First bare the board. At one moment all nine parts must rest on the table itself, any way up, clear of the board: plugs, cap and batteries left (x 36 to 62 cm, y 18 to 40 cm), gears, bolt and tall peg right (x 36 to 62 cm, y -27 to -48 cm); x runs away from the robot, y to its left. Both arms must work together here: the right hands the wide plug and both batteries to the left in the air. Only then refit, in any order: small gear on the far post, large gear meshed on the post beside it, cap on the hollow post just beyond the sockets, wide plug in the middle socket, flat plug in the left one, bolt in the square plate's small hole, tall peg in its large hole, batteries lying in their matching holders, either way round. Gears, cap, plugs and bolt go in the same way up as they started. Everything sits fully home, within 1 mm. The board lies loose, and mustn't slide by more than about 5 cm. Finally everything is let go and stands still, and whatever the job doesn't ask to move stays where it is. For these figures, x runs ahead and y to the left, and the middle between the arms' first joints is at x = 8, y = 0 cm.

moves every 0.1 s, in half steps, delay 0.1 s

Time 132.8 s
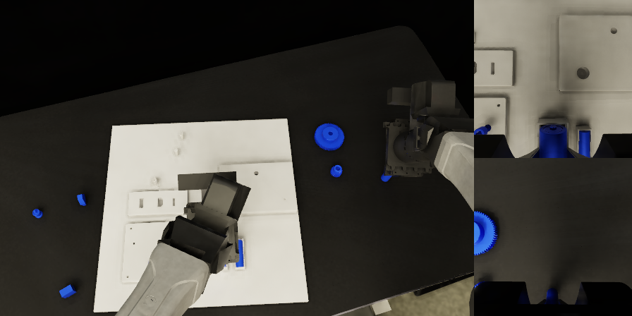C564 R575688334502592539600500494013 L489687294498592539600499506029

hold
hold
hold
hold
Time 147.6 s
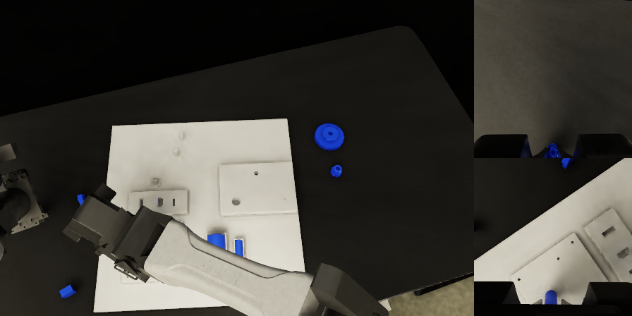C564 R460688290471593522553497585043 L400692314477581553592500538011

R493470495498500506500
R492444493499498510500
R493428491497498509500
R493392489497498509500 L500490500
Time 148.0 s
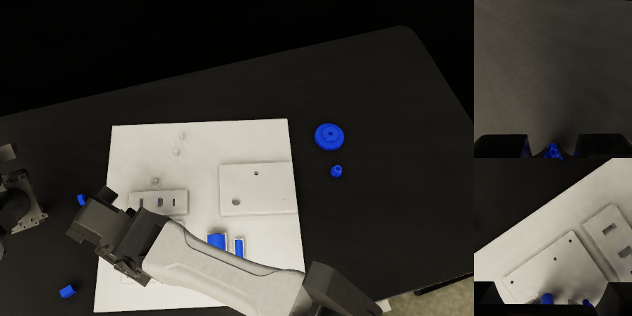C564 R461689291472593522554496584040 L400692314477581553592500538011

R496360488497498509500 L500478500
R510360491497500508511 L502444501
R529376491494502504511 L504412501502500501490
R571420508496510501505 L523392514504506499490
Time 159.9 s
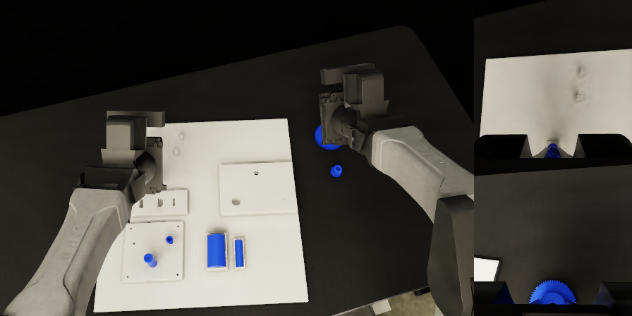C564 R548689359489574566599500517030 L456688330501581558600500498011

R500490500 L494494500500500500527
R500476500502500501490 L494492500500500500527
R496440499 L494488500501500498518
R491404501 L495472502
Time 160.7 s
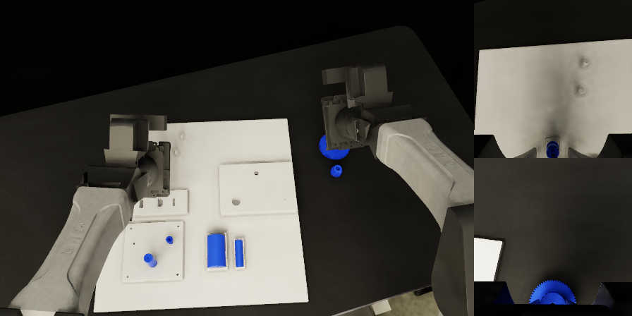C564 R547684352489582556598500520030 L456690329501584554600501498038

R302402527541468515490 L495364502511498498500
R293410528543470517490 L494370498511498498500
R298410537543474522490 L487390483510488497504
R299408548546478525490 L480402472510476497500
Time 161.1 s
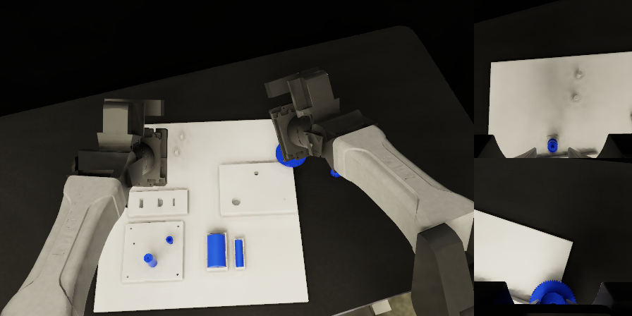C564 R519683344476581553591500541030 L456681330500584554600501498039

R291410556547478529490 L465410454509450493500
R284424553545478529490 L455414442510426491500
R287434544541478529490 L444424423508406488500
R293434539539478529490 L438434417508394488500
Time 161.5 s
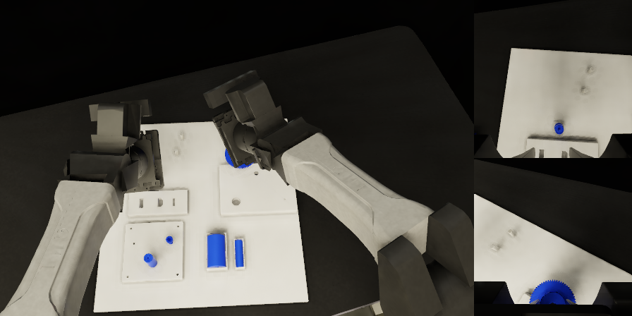C564 R493680343464576554583500556030 L453677323489586550597500523042

R321430538536482530490 L434442411508388488500
R346424541534488529490 L432446410508384488500
R387434545530494528490 L428446411508382488500
R414446546529498527490 L425446408508380490500
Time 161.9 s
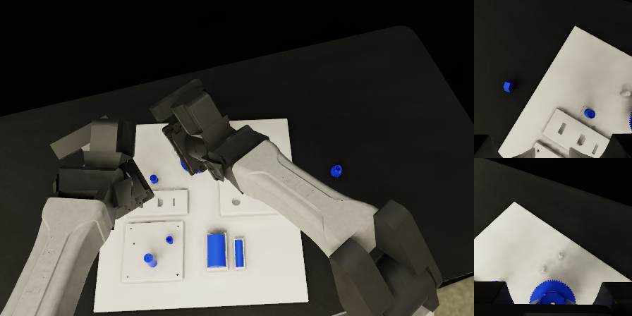C564 R476680341456573553577500564030 L448676312471588538579499562042

R433460544525502526490 L426448404508380490500
R438468544525502524490 L430450399507380492500
R441472541524502523490 L435452396507382492500
R444476538524502523490 L437454395507382492500
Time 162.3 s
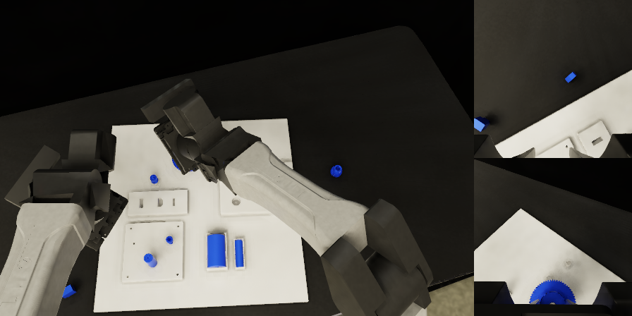C564 R473681342454570554576500565030 L438675298458590512529500596042

R447474534522502521490 L439454396507384492500
R448472533521502520490 L441456396507384492500
R447464534521502520490 L448466407508394494500
R447462534521502520490 L460480416508406494500
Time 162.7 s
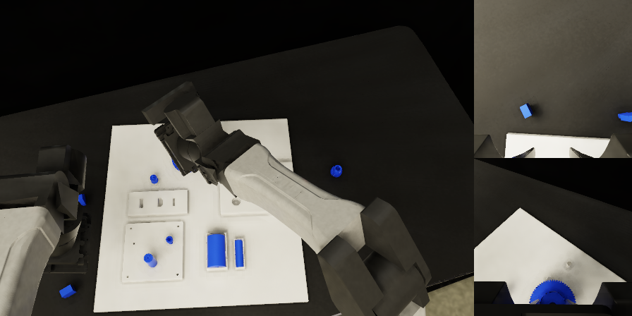C564 R473682342454570554576500565030 L429675285460590487476504597042

R447462534521502520490 L477508439511428493500
R446460534521502520490 L489532460513446494500
R453458536521504520490 L496530482517464495500
R457454531519502519490 L498516506522474497500
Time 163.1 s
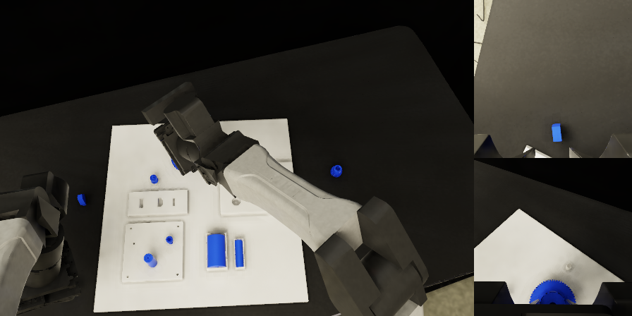C564 R472683344453569556576500565030 L426683274466589470452511587042

R461456526517502519490 L496496524528482499500
R469458521514500515490 L493486527528484499500
R479466516511500512490 L495480521524488498500
R490480509506500506490 L494478517522488499500
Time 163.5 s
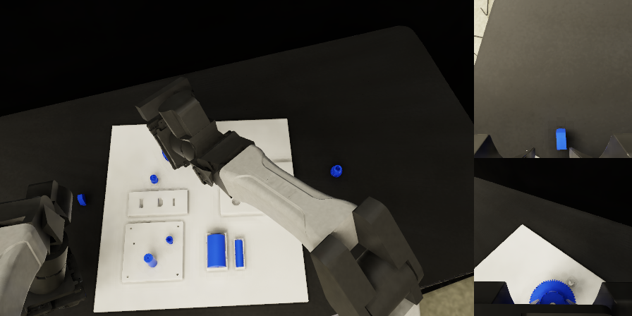C564 R467679346450563560577501564030 L426685275466590471449508586042

R499494502 L495478515520488498500
L495478513520488498500
R505500498 L495476513520490498500
R505502498 L497476509515494499500
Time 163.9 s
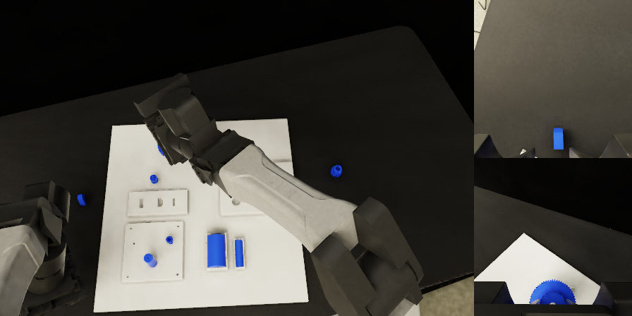C564 R466678347448560561577501564030 L426685276468591474446505584042

R503500497 L499482508511498500500
R505502498 L501494504
R503502497
R503500497 L501504498
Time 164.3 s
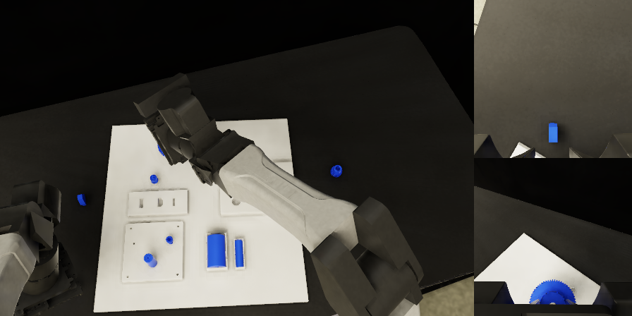C564 R466678347448560561577501564030 L426682277468592479445500583042

R503502497 L499502496
R503502497 L499502496
R503502497
R503502497
R505502498
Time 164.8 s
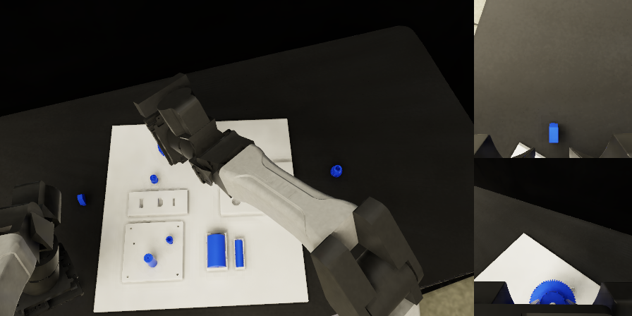C564 R466678347448560561577501564030 L426683277468592479445500583042

R503500497
R503506497 L494510498497496501500
R501510498 L489520496498492499500
R503516497 L487530495498490499500
R505524498 L487538495497490501500
R506530496 L491538501499494502500
R506536496499500497490 L494536504
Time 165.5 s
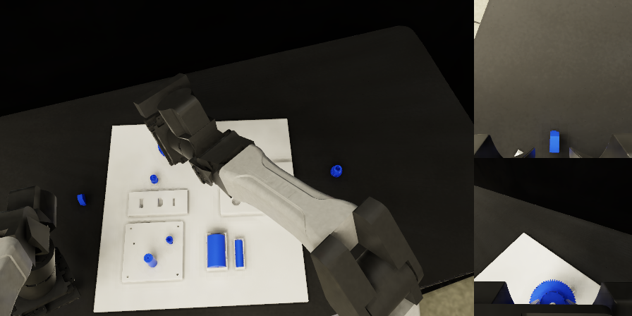C564 R467679347449561561577501564030 L424685275469592477442500581042

R503530497 L494536504
R502524501 L494534504
R499520502 L495528502
R499516504 L497524503
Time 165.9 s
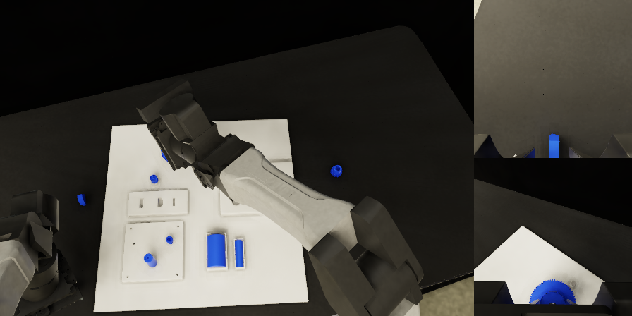C564 R468682346449562560577501564030 L424688276469593478441499581042

R499512504 L497522501
R498510506 L497520501
R499510504 L498520499494498500500
R499512504 L498520499494498500500
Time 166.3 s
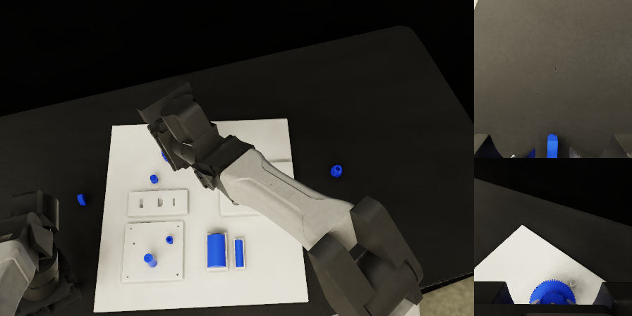C564 R467682346449562560577501564030 L424688276469593478441499581042

R499512502 L498516499
R501510503 L497506501
R501508503 L497498503
R501508503 L497498503
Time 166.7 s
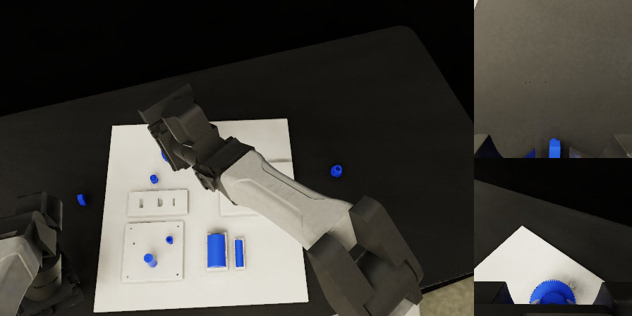C564 R467682346448560561577501564030 L424690275469592476441501581042

R500508500 L497498503
R501510498 L497498503
R503510499 L497498503
R503510499 L497498503
R503508499 L497498503
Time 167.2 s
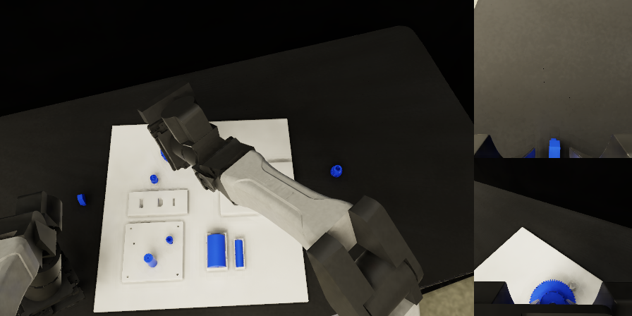C564 R467682346448560561577501564030 L424690276469592476441501580042

R503506499 L497498503
L497498503
L499498504
hold
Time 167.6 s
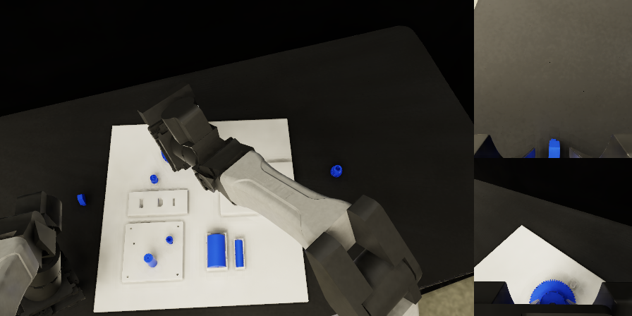C564 R467683346449561561577501564030 L423691276469592476441501580042

L499498504
R499502502 L499500502500500500473
R496504505 L501502498500500500473
R496502505 L501502498500500500471
R496500505 L501502496500500500490
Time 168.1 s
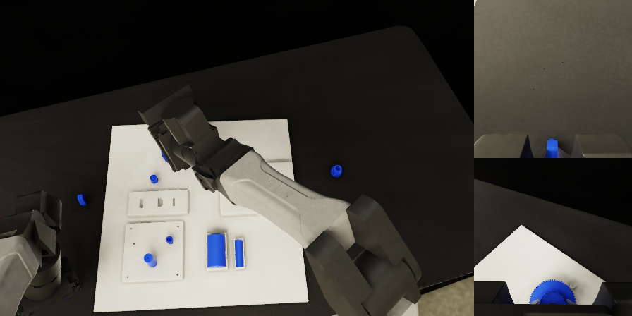C564 R467684347449561561577501564030 L423691276469592476441501580010

R497500503 L501502496498500499491
R499502502 L501502496498500499491
R499506502 L501502496
R499510502 L501502496
R498508499 L501502496
